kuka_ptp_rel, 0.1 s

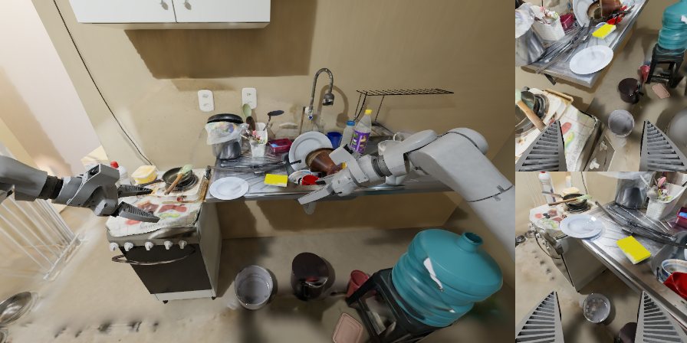R joints -30 -50 -7 -121 23 -71 51, 576 -165 130, 45 54 -71, 77 -64 0, 119. L joints 62 67 -21 -95 -21 18 -69, 534 387 114, 49 -52 -70, -84 -49 -21, 119. Base. Camera 53 26 567, 83 0 -56, -1 -100 -1

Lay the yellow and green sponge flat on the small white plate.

R: GRIP(119.8)
L: GRIP(119.3)
SET_base({forward 5.2, left -0.7, turn_left -0.11})
